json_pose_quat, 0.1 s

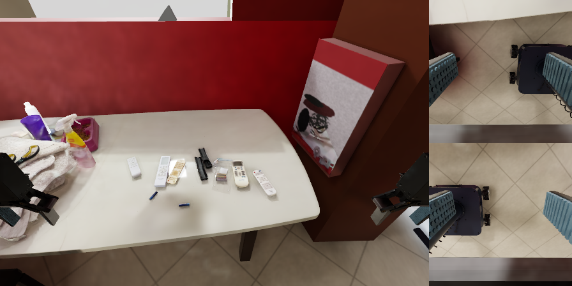R 369 -432 268, -1 1 -100, 0 -100 -1, 84. L 366 432 272, -1 -1 -100, 1 -100 1, 84. Base. Camera 108 1 730, 77 0 -64, 0 -100 0
{"right": {"position": [0.369, -0.432, 0.268], "rotation": [0.003, -1.000, -0.001, 0.004], "gripper": 0.084}, "left": {"position": [0.366, 0.432, 0.272], "rotation": [0.005, 1.000, 0.006, -0.003], "gripper": 0.084}, "base": [0.000, 0.000, 0.000]}

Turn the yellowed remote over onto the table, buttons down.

{"right": {"position": [0.368, -0.432, 0.268]}, "base": [0.010, -0.001, 0.000]}
